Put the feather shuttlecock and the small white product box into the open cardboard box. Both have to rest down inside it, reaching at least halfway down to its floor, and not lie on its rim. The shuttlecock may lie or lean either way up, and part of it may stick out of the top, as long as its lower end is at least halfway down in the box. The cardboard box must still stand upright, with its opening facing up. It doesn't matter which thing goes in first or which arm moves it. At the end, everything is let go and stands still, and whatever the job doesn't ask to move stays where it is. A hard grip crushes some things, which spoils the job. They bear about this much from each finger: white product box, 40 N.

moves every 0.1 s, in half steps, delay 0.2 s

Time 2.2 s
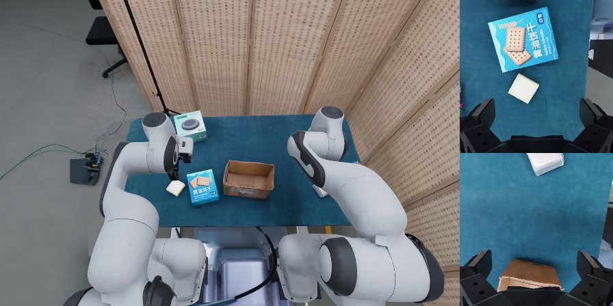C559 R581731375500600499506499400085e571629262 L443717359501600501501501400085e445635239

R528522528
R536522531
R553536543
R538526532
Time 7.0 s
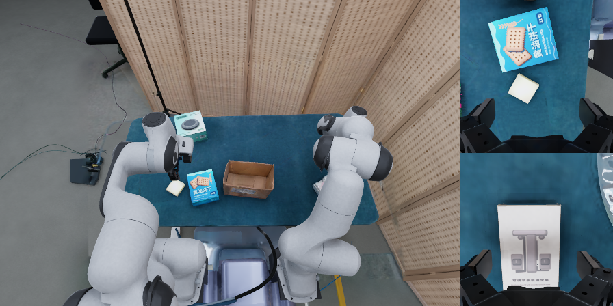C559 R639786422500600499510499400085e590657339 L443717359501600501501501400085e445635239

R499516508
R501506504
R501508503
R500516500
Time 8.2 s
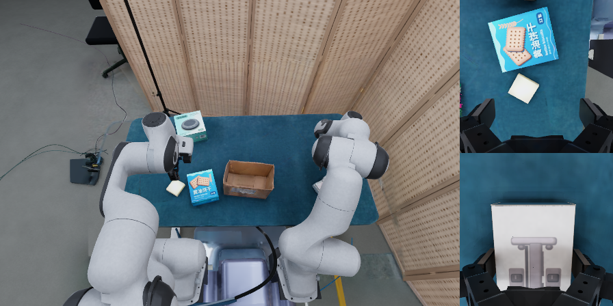C559 R639795424500600500510500400064e591662342 L443717359501600501501501400085e445635239

R500500500500500500460
R503500499500500500460
hold
hold
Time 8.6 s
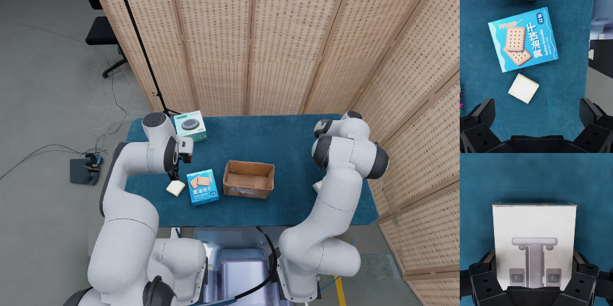C559 R638795424500600500510500401064e591662342 L443717359501600501501501400085e445635240

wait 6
R500472500 L493520521503502499500
R500444500500496500490 L484538541506504500500
R495424496500488500490 L480554554507506498500
R492430491498484499490 L480552552507506498500
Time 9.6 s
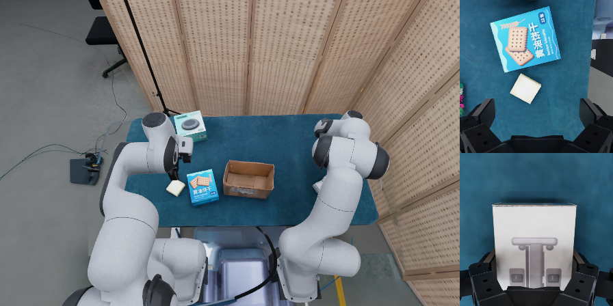C559 R639792424500600500511500401064e591661341 L442719362501600503501503400085e445634241

R491440491498484499490 L481546551509504499500
R493464496500490500490 L489530532506502500500
R478466489500488500490 L489532532504504499467
R462466481500482500490 L486536542506506500467
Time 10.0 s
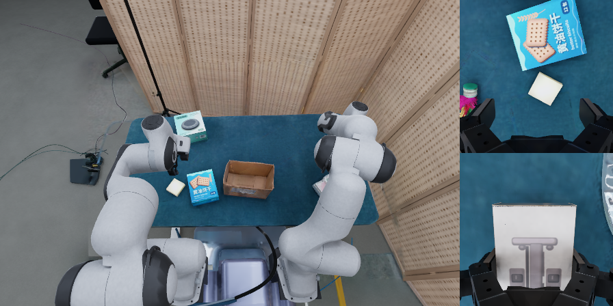C559 R637776424500600500522500403064e588652334 L438730373502600509497509400085e444630255

R451450477500480500490 L480550554507504498470
R469462485500488500490 L491536535504502499480
R469480479497488501490 L491528535504504499490
R457488477500484500490 L489532540507506498500
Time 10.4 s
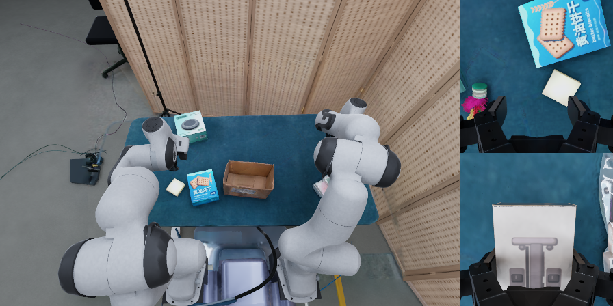C559 R630769421500600501534501406064e585646328 L435738380503599512495512401058e443628264

R435474472500482500490 L480552554509506499500
R458478480500488500490 L488538536504502499500
R465490480500490500490 L492528535504502499500
R457494477500486500490 L488532542507504498500
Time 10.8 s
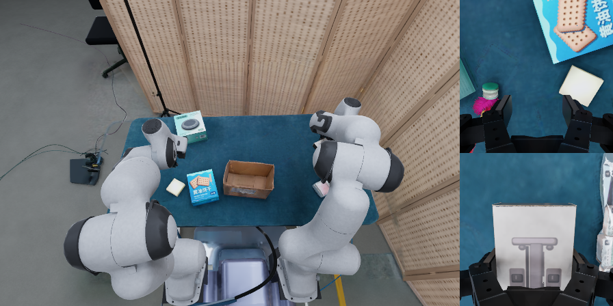C559 R620765416500600500544500410064e582641322 L432746388503599517491517402052e442627276

R434486472500482500490 L480552554509506499500
R456486481500490500490 L489540534504504499500
R466494480500492500490 L492528535505504497500
R458496475500486500490 L488530542507504498500
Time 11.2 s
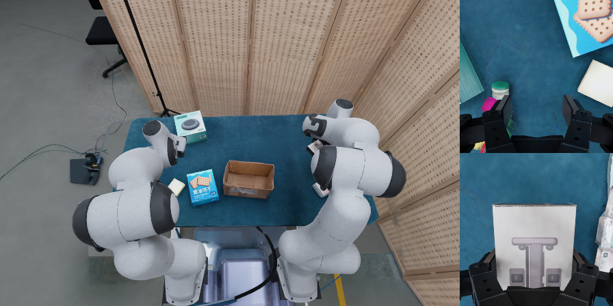C559 R610762412500600500554500416064e579637317 L429754396504598521489521403052e441628288

R432488471500484500490 L478554554508504501500
R454488480502492501490 L490540537506504502500
R466494480500492500490 L494528536507504498500
R458496475500486500490 L488530542507504498500
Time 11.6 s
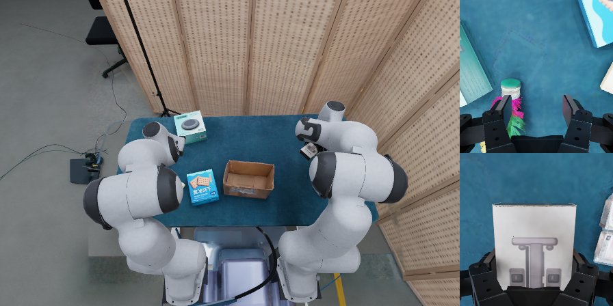C559 R599760407500600500562500421064e576634310 L425762405504597525485526404052e442632302

R432490471500484500490 L478554554506504500500
R456490481503490499490 L489540539
R466494480501490498490 L494530536507504498500
R455494477500486500490 L490534537509504499500
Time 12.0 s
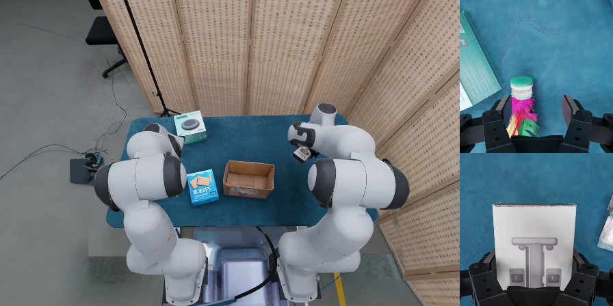C559 R590759403500600500569500427064e573631305 L423769412505596529483529406052e441636312

R428488470499484502490 L482560547507504498500
R456490481500492500490 L493542534
R468494481500492500490 L501520522
R457494477500486500490 L503518511
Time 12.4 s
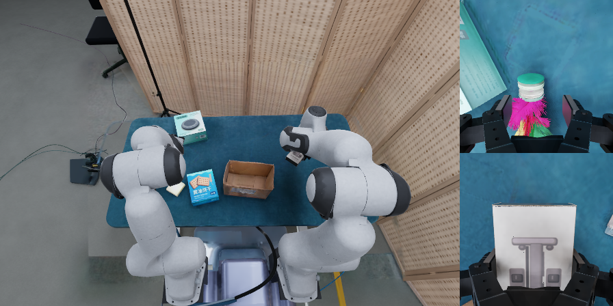C559 R579757398500600500576500435064e571630300 L420778420507594532481533408052e439642322

R430488468500484500490 L502538513
R454490480500492500490 L499528515
R466494482499492502490 L502506507
R457494477499486502490 L502494501
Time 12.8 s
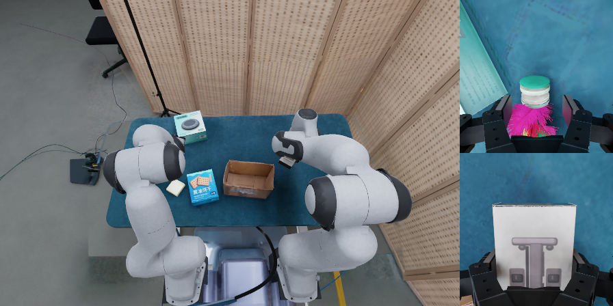C559 R569755394501600500582500442064e569628294 L420783423507594532481533408052e437645327

R430488468499482502490
R454490479500490500490
R466492482500492500490
R457494477500488500490
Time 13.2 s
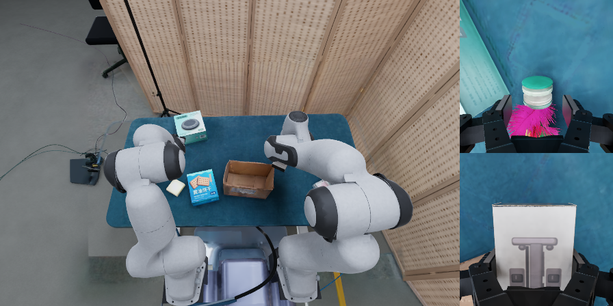C559 R559754389500600500587500451064e567628289 L421783423507594533481534408052e437646327

R430488468500484500490
R456492479499492502490
R466496482499492502490
R456498479497486501490
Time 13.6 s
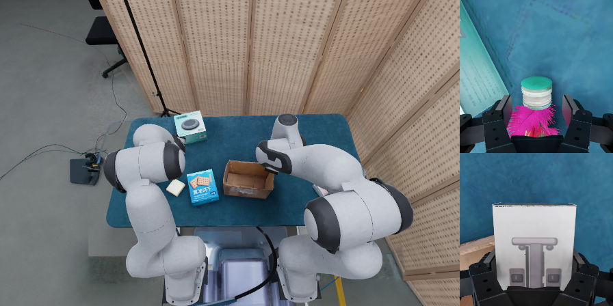C559 R548752384500600501591500460064e566627285 L421783423507594533481534408052e437646327

R427492467500482500490
R456492479500490500490
R472500482500492500490
R470506484497488501490
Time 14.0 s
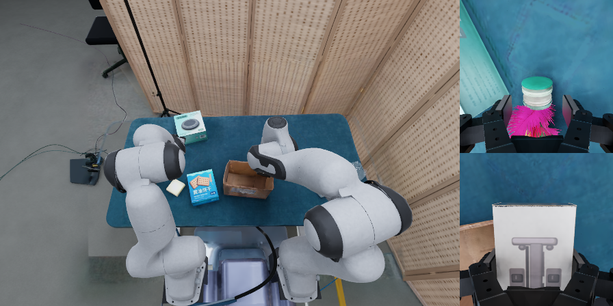C559 R538751380500600500595500469064e565627282 L421783423507594533481534408052e437646327

R452504480499486502490
R459502484499490502490
R476502490500492500490
R487502494
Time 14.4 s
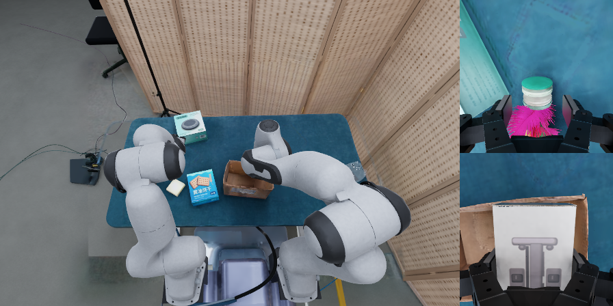C559 R531751377500600500597500477064e565627281 L421783423507594533481534408052e437646327

R489508494500496500490
R493512496
R489514496499496502490
R489512496499494502490
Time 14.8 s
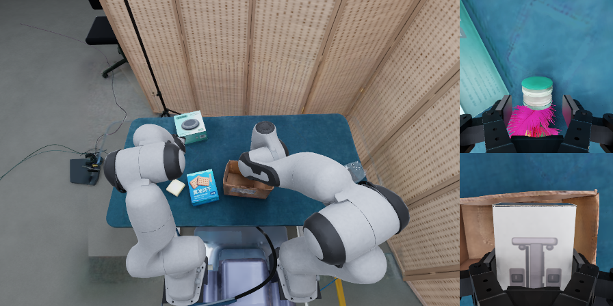C559 R528752375501600500598499481064e564627281 L421783423507594533481534408052e437646327

R491512497500494500490
R491512495500496500490
R491510497
R496504499
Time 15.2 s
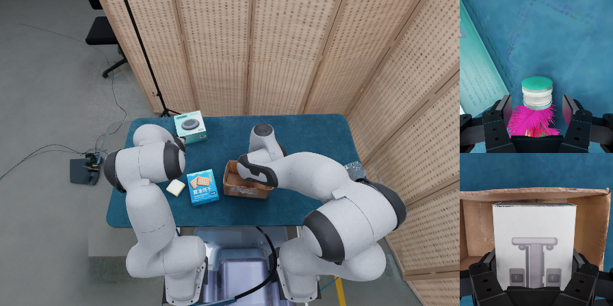C559 R526755374501600500599499486064e564627283 L421783423507594533481534408052e437646327

hold
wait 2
R498524499 L501506503
R498546499 L501514504502500501500
R499570497 L500518506
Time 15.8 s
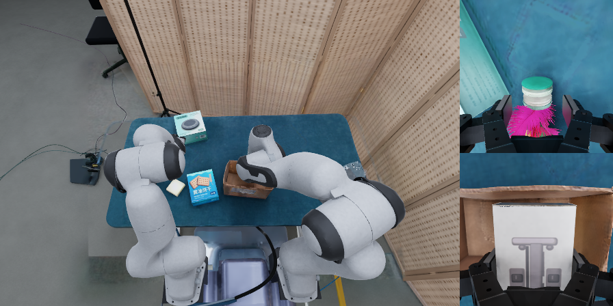C559 R526756374500600500599500486064e563627286 L421783423508594533481534408052e437647328

R500572500 L500516506
R500558500 L501508504
R500558500 L501506504
R498562499 L499510504
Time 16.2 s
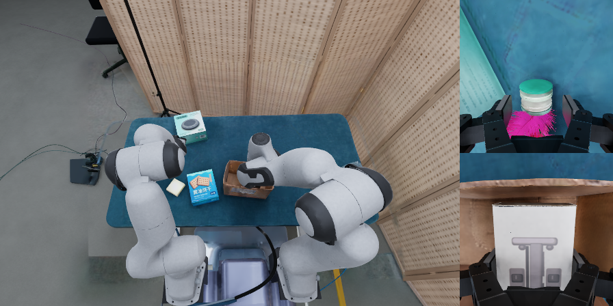C559 R526769373500600499599500486064e561629295 L421786424507594533481534408052e436648330

R499562497 L501512504
R500552500 L501510504
R501536503 L501508503
R501530503 L499506504
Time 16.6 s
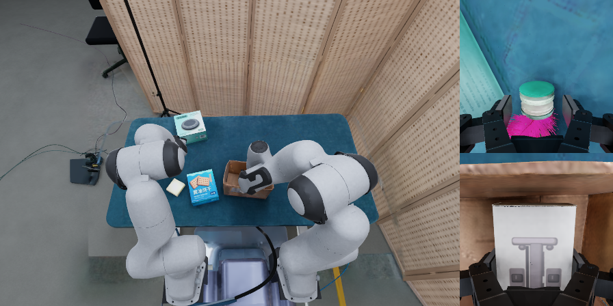C559 R526783373500600500599500486064e559633307 L421789425507594533481534408052e435650332

R499526502 L499506504
R499520502 L499504502
R499510502
R500510500 L499502502
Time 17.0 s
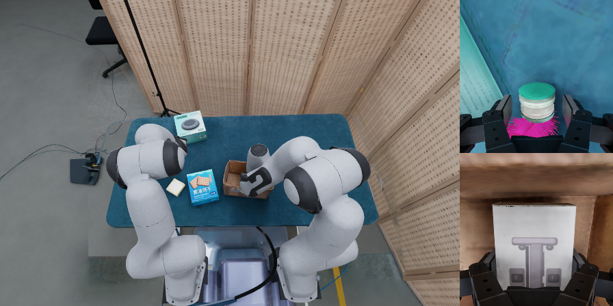C559 R526788373500600500599500486064e558635312 L421790425507594533481534408052e435651332

R500512500 L499504502
R500518500 L499506502
R500518500 L501508503
R501514503 L501506504
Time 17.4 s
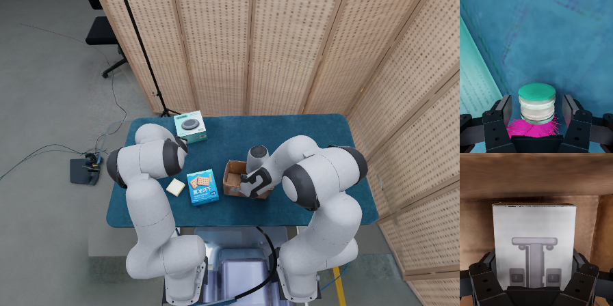C559 R525790373500600500599500486064e557636314 L421791426507594533481534408052e435652333

R499508502500500500516 L499504504501500503460
R499502502500500500516 L497500501501500503460
R500500500500500500516 L501500498499498502460
R501500498500500500510 L501500498500498500461
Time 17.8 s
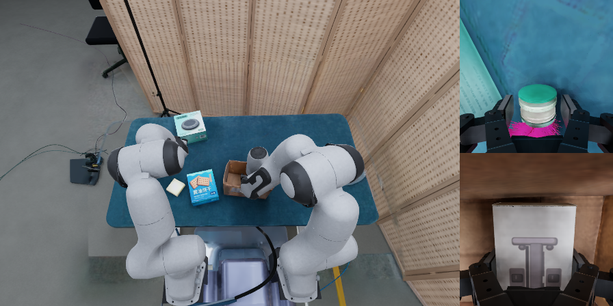C559 R526792373500600500599500486067e557637317 L421792426507594534480534408044e435652334

L501498498500500500470
L499498497500500500470
L501498498500500500470
hold
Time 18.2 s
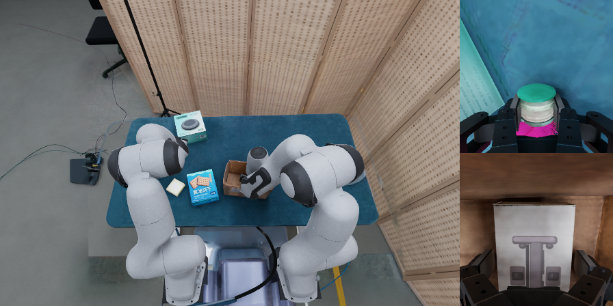C559 R526792373500600500599500486080e557637316 L421792426507594534481534408030e435652333

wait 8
R500472500 L496476492
R500444500 L495450484
R501406498 L501414479496500499490
R501394496 L508400482494498500490
R501392496 L539414477492498499490
